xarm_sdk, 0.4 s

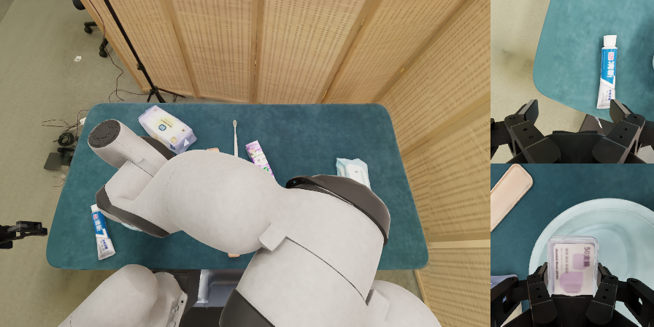R 356 271 140, 0 0 -100, -86 51 0, 54. L 152 586 204, 0 0 -100, 42 -91 0, 85. Camera 152 -23 857, 37 2 -93, 6 -100 0
right.set_servo_cartesian([355.8, 271.3, 140.2, 179.9, 0.0, -120.7])
right.set_gripper_position(542)
left.set_servo_cartesian([152.3, 586.4, 203.7, -180.0, -0.2, 24.9])
left.set_gripper_position(849)

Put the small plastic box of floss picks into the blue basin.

right.set_servo_cartesian([332.8, 321.9, 114.6, 180.0, -0.2, -123.2])
right.set_gripper_position(139)
